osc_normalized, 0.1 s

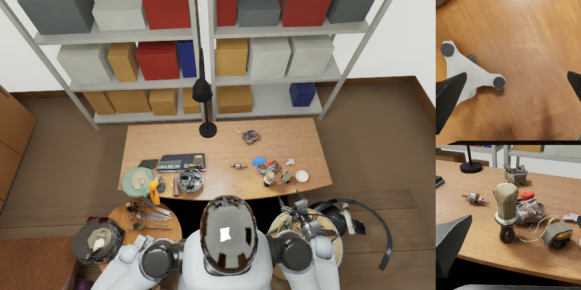R 303 -337 347, 93 26 -27, 28 -96 3, 98. L 116 395 72, 23 -12 -97, -49 -87 0, 98. Camera -100 24 1556, 50 -2 -86, -5 -100 -1

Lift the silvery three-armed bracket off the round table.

[0.000, 0.000, 0.000, 0.000, 0.000, 0.000, -1.00, 0.008, 0.083, -0.023, 0.009, 0.003, -0.021, -1.00]
